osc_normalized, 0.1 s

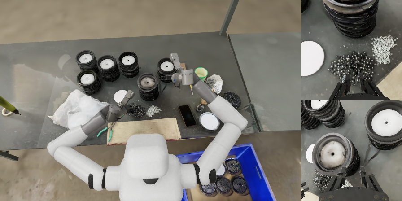R 596 -111 239, 56 39 -73, 29 -92 -27, 29. L 464 108 97, 54 -35 -77, -54 -84 0, 19. Camera -116 -9 1202, 49 -1 -87, -4 -100 -2

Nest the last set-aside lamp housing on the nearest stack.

done
